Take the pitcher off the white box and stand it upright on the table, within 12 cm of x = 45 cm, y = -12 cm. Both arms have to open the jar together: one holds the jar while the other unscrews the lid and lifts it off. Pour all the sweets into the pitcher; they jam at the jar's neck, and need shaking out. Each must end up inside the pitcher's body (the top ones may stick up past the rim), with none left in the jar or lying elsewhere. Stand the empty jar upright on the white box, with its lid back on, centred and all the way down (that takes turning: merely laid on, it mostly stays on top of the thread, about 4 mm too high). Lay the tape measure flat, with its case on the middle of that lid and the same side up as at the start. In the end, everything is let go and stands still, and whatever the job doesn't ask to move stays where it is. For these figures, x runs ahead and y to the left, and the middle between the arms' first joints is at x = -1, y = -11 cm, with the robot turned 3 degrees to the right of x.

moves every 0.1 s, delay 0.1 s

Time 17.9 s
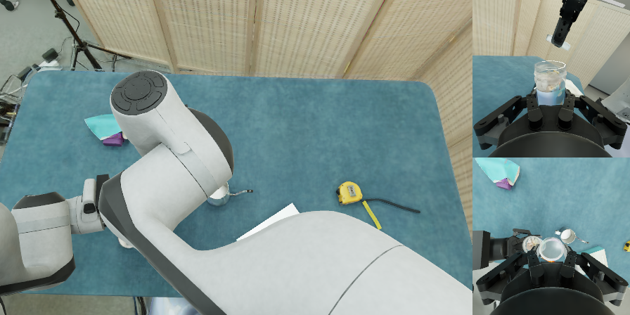C569 R476659301500600500598500518053e547556213 L467683291596520520527459413051e429562232

R526496506 L520488495485497494490
R524496506 L518489496489499495490
R526496506 L519490497490499496490
R526499503 L520491496486498494490
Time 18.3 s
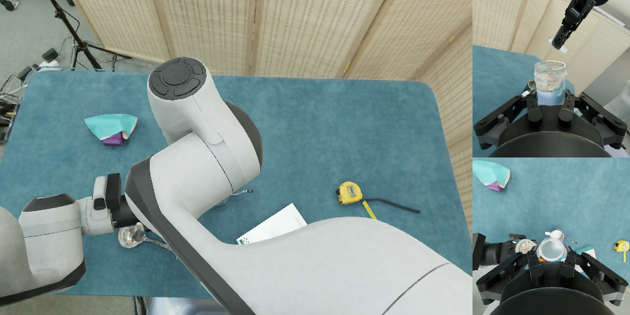C569 R486657303500600500598500518053e549554209 L474678289597517519526443422051e431559228

R526499503 L519493495489498495490
R527499504 L521495496489498495490
R527501502 L521497497486497494490
R526501502 L520498496490498495490
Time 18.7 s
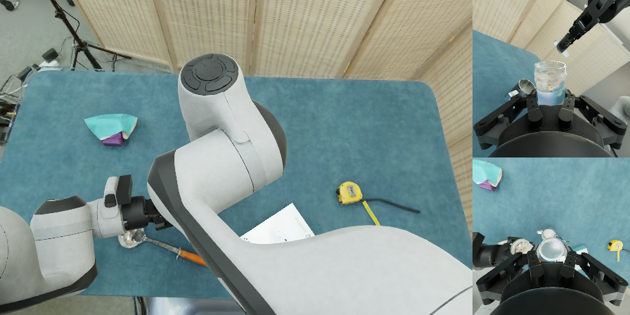C569 R496657304500600500598500518053e550553205 L482676288597513519523427436051e433559227

R527499504 L521502496489498495490
R527500503 L520505498486498494490
R526500503 L518504497490499495490
R528500504 L519506498489499495490
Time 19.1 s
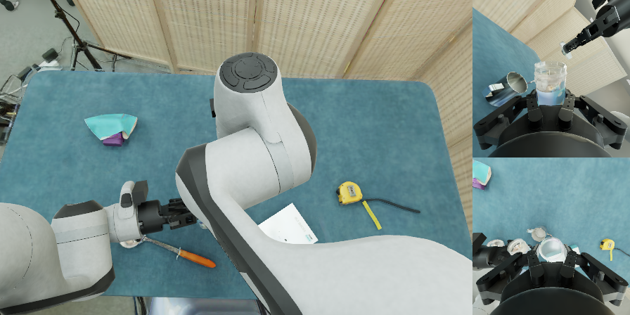C569 R508657305500600500598500518053e551551202 L491677286598510520518415450051e435560229

R527500503 L518507499486497494490
R526499503 L516507498489498495490
R528500503 L516509498489498495490
R527501503 L514507500486498494490
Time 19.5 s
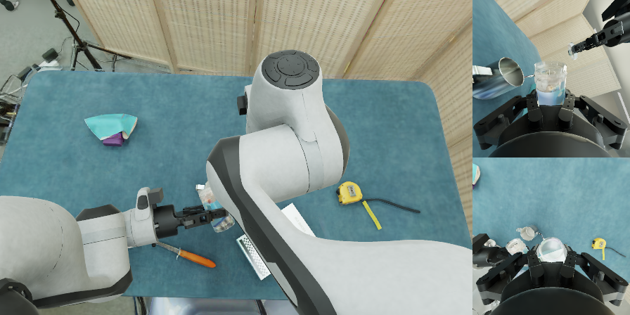C569 R519657306500600500598500518053e552551199 L498680285598507521514407467051e438563233

R526500503 L513506500490499495490
R522499503 L513507500489499494490
R517500502 L510505502484497493490
R514500501 L509504501482497492490
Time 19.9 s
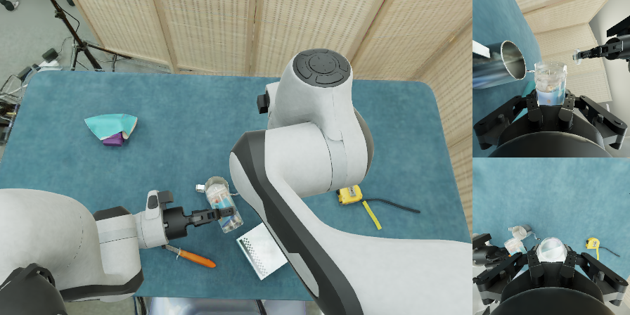C569 R529657307500600500598500518053e553550198 L503683284597503522507401486051e440566237

R508500501 L506501502482497492490
R498500500 L500496505482498492490
R497500500 L497495505482499493490
L498493504482501493490
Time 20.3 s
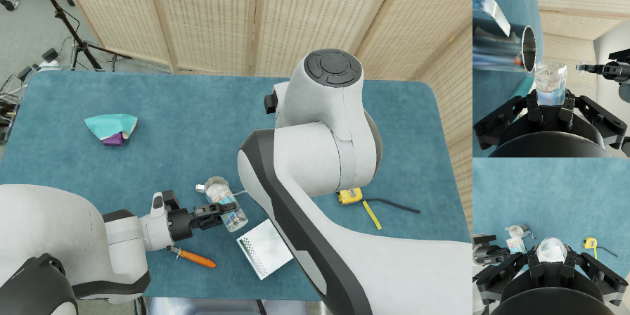C569 R531657307500600500598500519053e553550198 L505684285597500526496401514051e440567239

L498492505482501494490
L497492506482501494490
L496492506481501494490
L496493507481501494490
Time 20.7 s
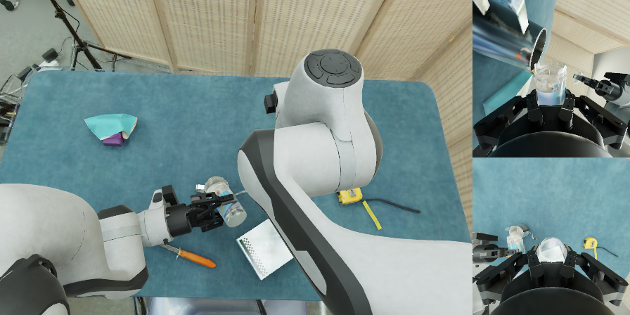C569 R531657307500600500598500518053e553550198 L504681288597499525488409541051e439567238

L496493508482500494490
L496493509482501494490
L496494508482501494490
L495494510482501494490
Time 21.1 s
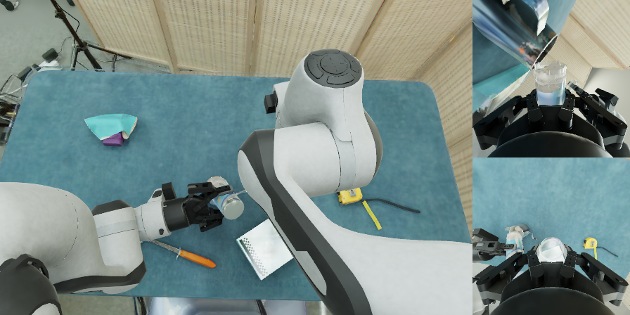C569 R531657307500600500598500518053e553550198 L503679291597497526481426564051e438566238

L496495510481501494490
L496496509481501494490
L496497510482501494490
L495499510482501494490
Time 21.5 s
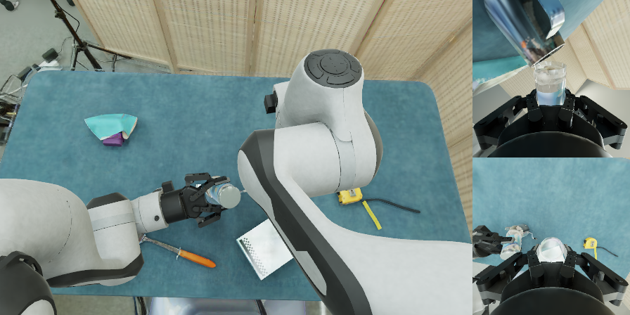C569 R531657307500600500598500518053e553550198 L501677296597497526476449582051e436566238

L495499511482502493490
L496499511482502493490
L496499511482502493490
L496500510481501494490
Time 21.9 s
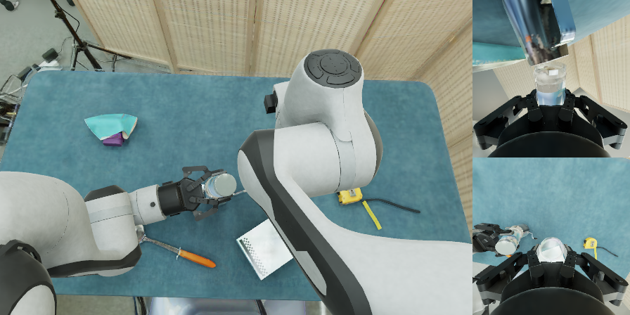C569 R531657307500600500598500518053e553550198 L500677300597495525474475593051e435568240

L496500510481501494490
L495500510482502494490
L496500511482502494490
L496499512482502493490
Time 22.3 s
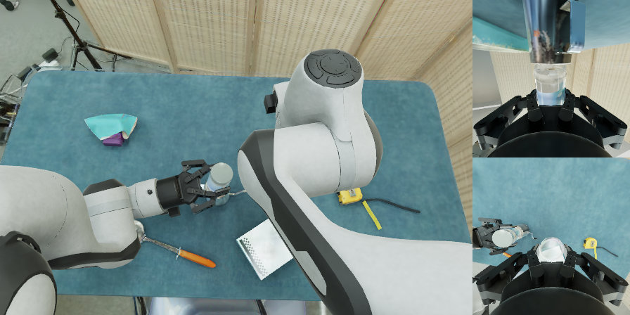C569 R531657307500600500598500518053e553550198 L498677305596494526475505597051e434570242

L497499510482502493490
L497499510482502494490
L496500511481502494490
L496500511481502494490
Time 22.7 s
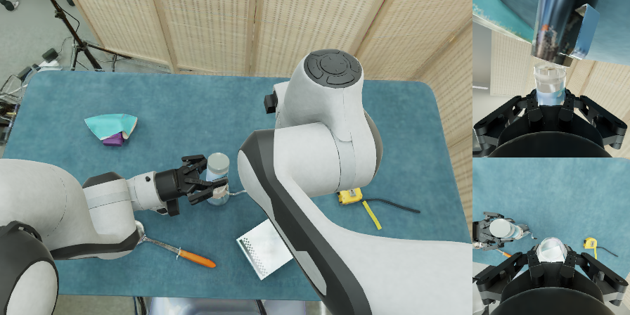C569 R531657307500600500598500518053e553550198 L497677309596493525478534592051e432572245

L497501511482502494490
L497502511482502494490
L497502511482502494490
L497502508486502495490
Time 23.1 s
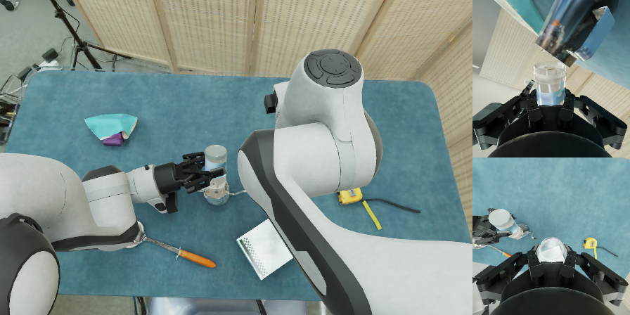C569 R531657307500600500598500518053e553550198 L496677314596492526484559579051e431574246

L498503505490501497490
L500500500498501499490
L501498497504500501490
L501497493512499503490
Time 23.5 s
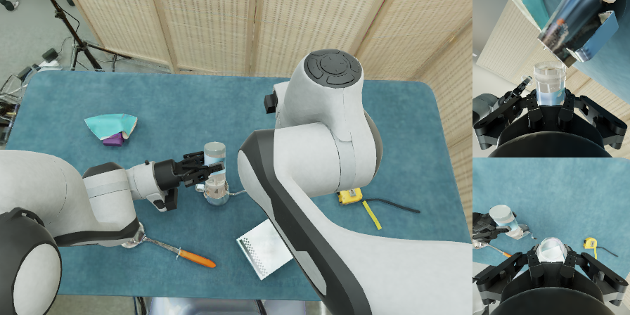C569 R531657307500600500598500518053e553550198 L496678316596491525487567573051e431575248

L501496489517498505490
L501496486519498506490
L502496487519498506490
L503498487519498505490
